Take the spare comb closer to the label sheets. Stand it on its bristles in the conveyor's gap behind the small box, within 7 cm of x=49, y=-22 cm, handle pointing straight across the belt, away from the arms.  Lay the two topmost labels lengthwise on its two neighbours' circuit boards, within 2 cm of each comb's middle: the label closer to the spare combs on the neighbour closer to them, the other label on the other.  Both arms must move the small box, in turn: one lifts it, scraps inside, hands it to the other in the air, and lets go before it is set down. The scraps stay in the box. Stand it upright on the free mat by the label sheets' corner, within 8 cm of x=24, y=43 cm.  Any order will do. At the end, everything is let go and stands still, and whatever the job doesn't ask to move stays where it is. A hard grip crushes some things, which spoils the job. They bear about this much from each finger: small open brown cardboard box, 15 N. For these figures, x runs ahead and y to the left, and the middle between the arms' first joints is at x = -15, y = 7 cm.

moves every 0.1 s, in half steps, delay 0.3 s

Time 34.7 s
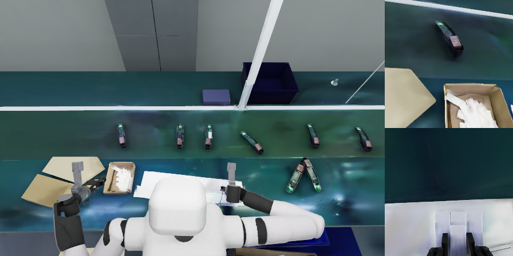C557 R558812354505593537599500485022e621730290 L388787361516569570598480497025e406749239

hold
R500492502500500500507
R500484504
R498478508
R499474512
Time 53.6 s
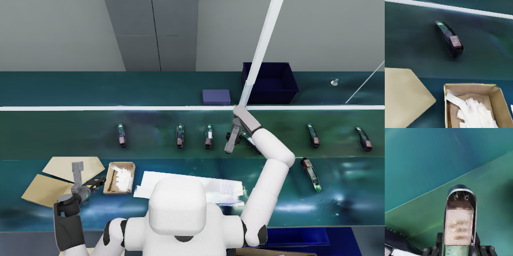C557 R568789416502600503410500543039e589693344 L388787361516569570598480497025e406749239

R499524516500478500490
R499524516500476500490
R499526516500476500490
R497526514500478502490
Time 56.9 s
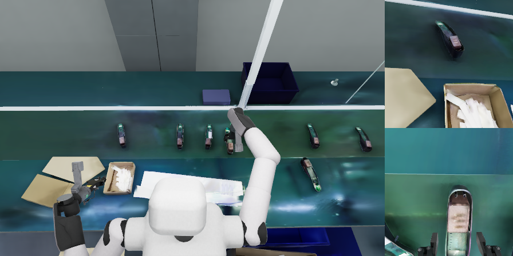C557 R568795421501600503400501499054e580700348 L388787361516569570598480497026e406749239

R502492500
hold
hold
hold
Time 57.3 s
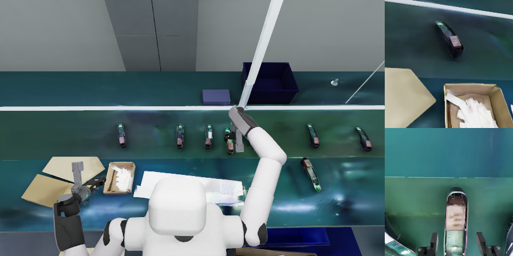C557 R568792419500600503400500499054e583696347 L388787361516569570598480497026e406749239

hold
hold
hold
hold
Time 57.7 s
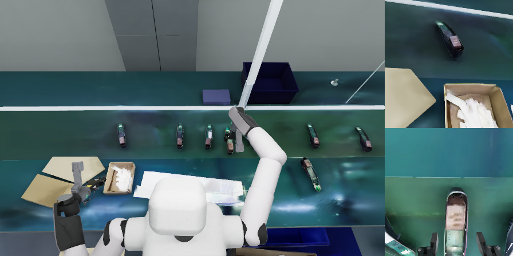C557 R568791419500600503400500499054e583696347 L388787361516569570598480497026e406749239

hold
hold
hold
hold
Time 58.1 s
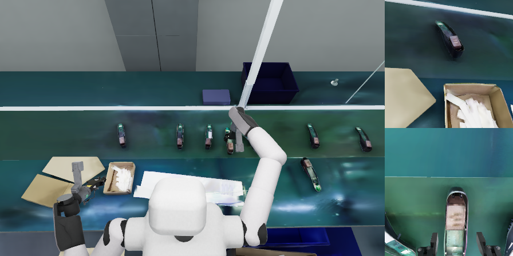C557 R568791419500600503400500499054e583696347 L388787361516569570598480497026e406749239

hold
hold
hold
hold
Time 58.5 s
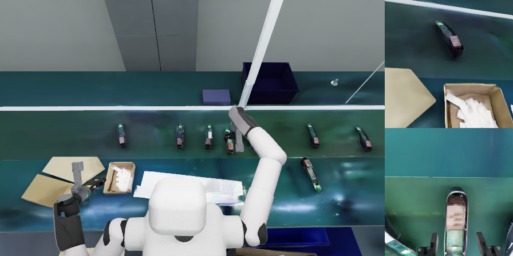C557 R568791419500600503400500499054e583696347 L388787361516569570598480497026e406749239

done
